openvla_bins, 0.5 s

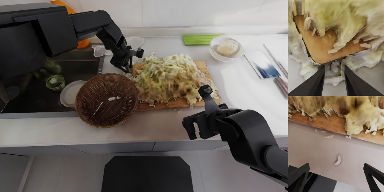R 184 80 440, -15 9 98, 94 -29 17, 99. L -76 -131 614, 26 54 80, -27 84 -48, 35. Base. Camera 483, 0 -50 -87

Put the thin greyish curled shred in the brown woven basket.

128 128 128 128 128 128 253 129 129 130 128 128 128 93 128 128 128
